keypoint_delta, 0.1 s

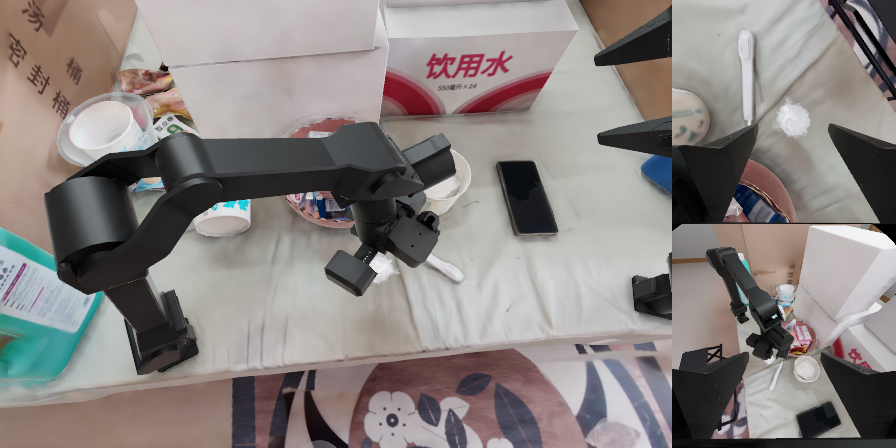R 233 233 231, -75 62 21, 26 -1 97, 86. L 71 557 207, 17 98 -12, -57 0 -82, 80. Camera 619, 0 90 43, 100 0 0

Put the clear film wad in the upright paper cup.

R500500500500500500500500500 L498502500495500505498501492
